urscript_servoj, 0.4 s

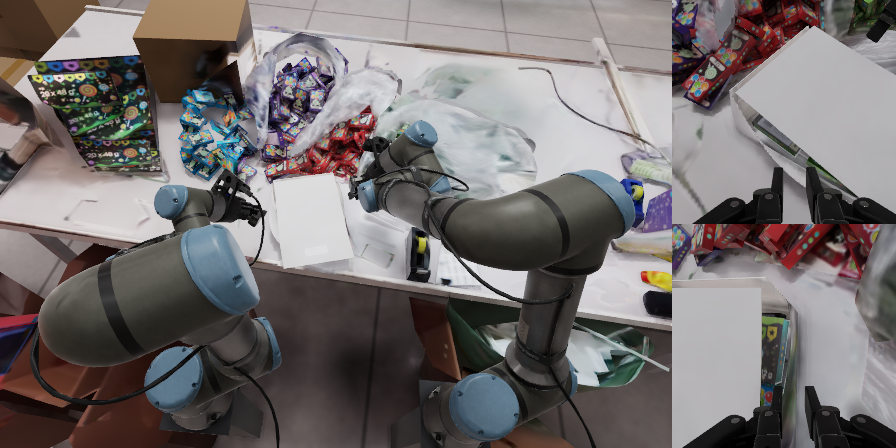R joints -63 -116 -104 -36 116 8, 579 -31 93, 2 49 -87, 37 -82 -44, 21. L joints -60 -87 -143 -25 53 62, 476 239 119, 49 -44 -75, -62 -78 6, 21. Camera -130 -6 1026, 54 2 -84, 8 -100 3
servoj([-1.1000, -2.0178, -1.8221, -0.6294, 2.0243, 0.1468]) # right
rq_move(193) # right
servoj([-1.0426, -1.5124, -2.5009, -0.4389, 0.9183, 1.0807]) # left
rq_move(193) # left

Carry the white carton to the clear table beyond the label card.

rq_move(192) # right
servoj([-1.1607, -1.6249, -2.2893, -0.5493, 1.0827, 0.3466]) # left
rq_move(192) # left
